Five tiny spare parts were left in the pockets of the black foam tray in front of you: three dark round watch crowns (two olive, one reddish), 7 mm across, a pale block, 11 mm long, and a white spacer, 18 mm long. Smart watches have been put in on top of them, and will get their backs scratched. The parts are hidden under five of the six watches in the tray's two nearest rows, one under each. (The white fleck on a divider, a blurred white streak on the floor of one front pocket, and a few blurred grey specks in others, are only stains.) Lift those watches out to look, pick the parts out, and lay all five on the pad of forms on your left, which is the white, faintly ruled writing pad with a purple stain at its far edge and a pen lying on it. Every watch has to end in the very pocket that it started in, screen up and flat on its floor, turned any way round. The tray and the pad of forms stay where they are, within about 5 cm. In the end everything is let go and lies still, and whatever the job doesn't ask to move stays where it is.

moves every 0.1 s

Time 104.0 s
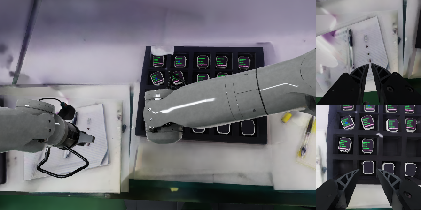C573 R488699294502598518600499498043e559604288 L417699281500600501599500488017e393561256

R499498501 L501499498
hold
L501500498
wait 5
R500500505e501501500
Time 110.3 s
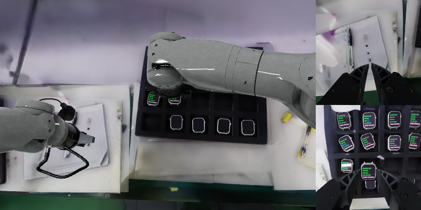C573 R487699312500600500600500493037e558611286 L417699280500600500599500488017e393561256

hold
hold
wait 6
R512501507501500499500e507495501
R543501521503498498500e527481502
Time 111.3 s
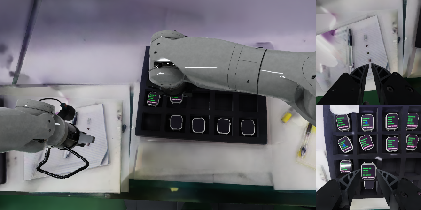C573 R491698314500600501600500493037e562608286 L417699280500600500599500488017e393561256

R582500532504497497500e550464500
R609496530502499497500e565453492
R612492515499502498500e566452483
R594490498497504501500e556460477
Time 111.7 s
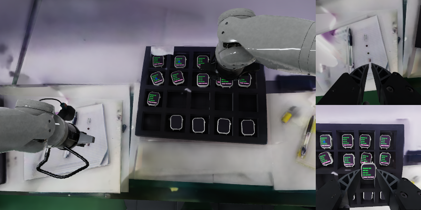C573 R530696323501600503600499494037e583593283 L417699280500600500599500488017e393561256

R559493491496503502500e536475481
R525498494e515491491
R504500498
R500501498
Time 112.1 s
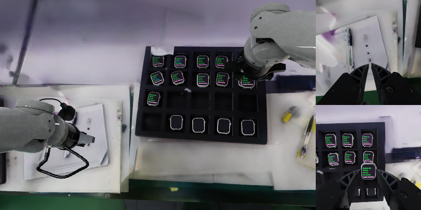C573 R540694321500600500600500492037e590588279 L417699280500600500599500488017e393561256

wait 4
R490502502501499499500e493504504
R463506506503498498500e475515514
R426509506504497498500e453528522
R397509493503498499500e436540522
